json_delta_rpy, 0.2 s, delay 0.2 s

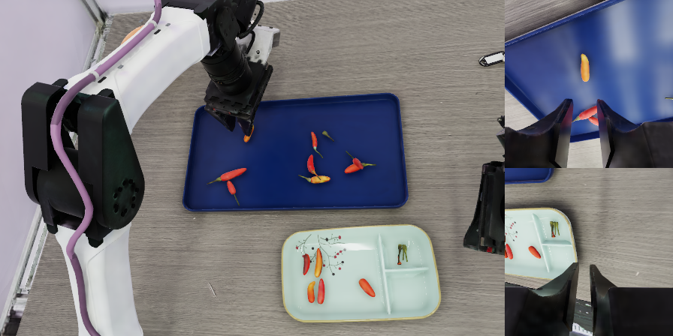R 207 -143 103, 36 26 -90, -1 -96 -28, 12. L 414 196 58, 15 -3 -99, -31 -95 -2, 28. Camera 0 0 704, 44 22 -87, 10 -97 -20

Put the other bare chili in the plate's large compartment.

{"left": {"position": {"x": 1.0, "y": -0.4, "z": -1.1}, "grip": 0.33}}
